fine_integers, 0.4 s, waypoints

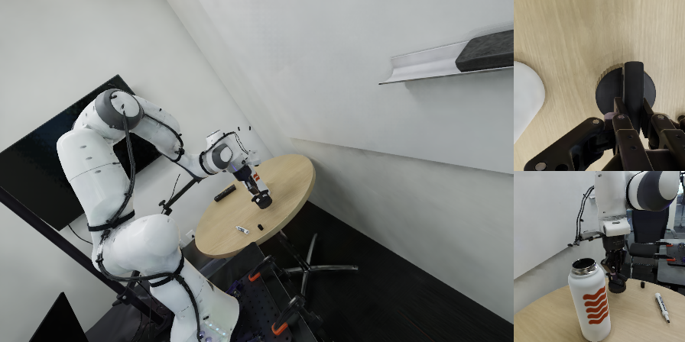R 347 404 97, 0 2 -100, -27 -96 -2, 17. Camera 261 -606 593, 13 92 -36, 77 -32 -55
34658,40436,9689,-30924,4222,79,1723

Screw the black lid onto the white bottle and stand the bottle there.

35106,44980,29386,-31319,2018,-36,0
